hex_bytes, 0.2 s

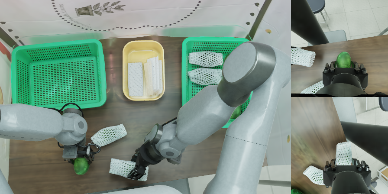R -52 1236 16, -42 87 -25, -18 -35 -92, 57. L -233 1265 38, -2 93 -35, -100 -2 1, 59. Camera 1325, 0 98 22, 100 0 0

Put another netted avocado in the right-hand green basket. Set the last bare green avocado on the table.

94F65F6188327987487D67A96B366273781083A7C5
